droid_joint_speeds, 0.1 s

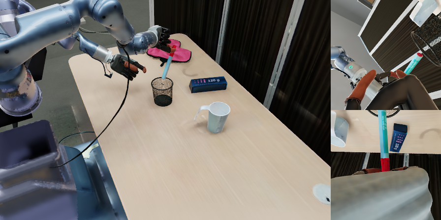R joints 108 -99 -12 -55 -42 32 -70, 543 127 236, 68 -23 -70, 19 97 -14, 15, tips -5 101 109, -18 116 140, -21 86 87, -36 86 75, -51 88 65. L joints -8 -102 -49 -86 21 5 4, 406 153 158, 47 -80 38, 78 19 -59, 36, tips 26 90 117, 47 122 137, 40 78 84, 51 81 67, 66 79 55. Camera 107 -793 812, 30 69 -66, 92 -40 0

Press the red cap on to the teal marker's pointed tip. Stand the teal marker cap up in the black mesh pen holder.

[0.01, 0.00, 0.00, -0.01, 0.03, 0.00, -0.02, 1.00, 0.000, 0.000, 0.000, 0.000, 0.000, 0.000, 0.000, 0.000, 0.000, 0.000, 0.000, 0.000, 0.000, 0.000, 0.000, 0.00, 0.00, 0.00, 0.00, 0.00, 0.00, 0.00, 0.60, 0.000, 0.000, 0.000, 0.000, 0.000, 0.000, 0.000, 0.000, 0.000, 0.000, 0.000, 0.000, 0.000, 0.000, 0.000]
